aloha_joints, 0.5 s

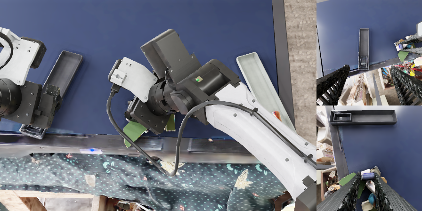R joints 39 139 130 -46 -18 -23, 440 109 134, 24 58 -78, 92 -39 -1, 31. L joints -2 94 90 -54 10 15, 413 273 234, 51 -19 -84, -33 -94 1, 94. Camera -15 21 940, 50 5 -87, 1 -100 -5
[-0.027, 1.640, 1.575, -0.945, 0.172, 0.254, 1.00, 0.673, 2.424, 2.270, -0.803, -0.310, -0.401, 0.33]

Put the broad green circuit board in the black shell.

[-0.027, 1.640, 1.575, -0.945, 0.172, 0.254, 1.00, 0.669, 2.423, 2.270, -0.803, -0.320, -0.406, 0.19]
